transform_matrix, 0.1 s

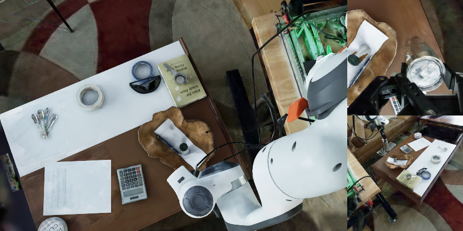R 495 249 228, -3 -1 -100, 27 96 -2, 53. Camera 548 186 1271, -4 -20 -98, -98 21 0
matrix: -0.962 0.269 -0.033 0.495 0.270 0.963 -0.009 0.249 0.029 -0.018 -0.999 0.228; gripper: 0.053

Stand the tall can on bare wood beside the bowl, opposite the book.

matrix: -0.959 0.283 -0.002 0.498 0.283 0.959 -0.002 0.262 0.002 -0.003 -1.000 0.167; gripper: 0.052
